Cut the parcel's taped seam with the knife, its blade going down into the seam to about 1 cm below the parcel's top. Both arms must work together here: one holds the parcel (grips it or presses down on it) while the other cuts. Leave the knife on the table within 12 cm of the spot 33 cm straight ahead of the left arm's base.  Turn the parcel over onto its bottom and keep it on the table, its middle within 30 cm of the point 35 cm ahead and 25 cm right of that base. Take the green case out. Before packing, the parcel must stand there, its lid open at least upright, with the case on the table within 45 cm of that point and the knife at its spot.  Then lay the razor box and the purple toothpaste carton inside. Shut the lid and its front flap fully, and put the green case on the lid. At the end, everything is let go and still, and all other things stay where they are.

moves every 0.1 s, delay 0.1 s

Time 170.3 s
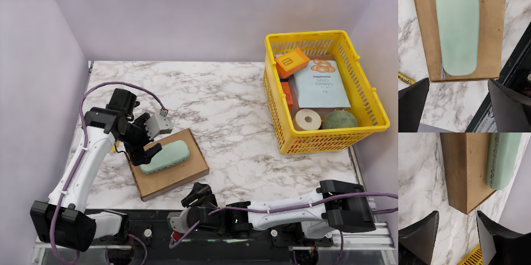C561 R497722315446563556476425561049 L458701342544588516535499406079

hold
hold
hold
hold
hold
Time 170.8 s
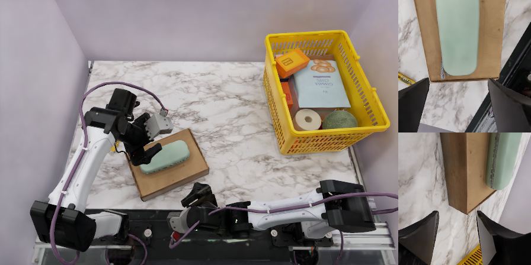C561 R497722315446563556476425561049 L458701342544588516535499406079

hold
hold
hold
hold
hold
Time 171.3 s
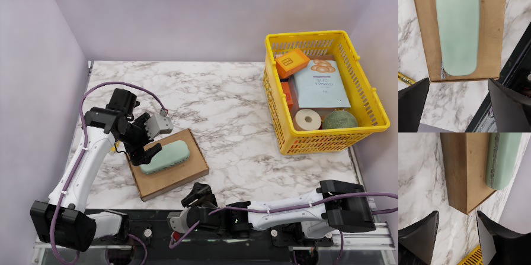C561 R497722315446563556476425561049 L458701342544588516535499406079

done
